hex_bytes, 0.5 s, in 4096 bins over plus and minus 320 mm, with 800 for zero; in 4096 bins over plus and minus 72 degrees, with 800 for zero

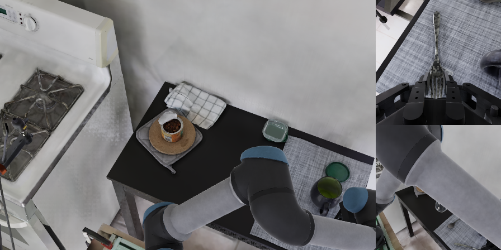R 499 1585 579, -46 88 -8, -5 6 100, 22. Camera 1615, 0 84 55, 100 0 0

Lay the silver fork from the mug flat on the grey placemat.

7EF80281F800800800FFD
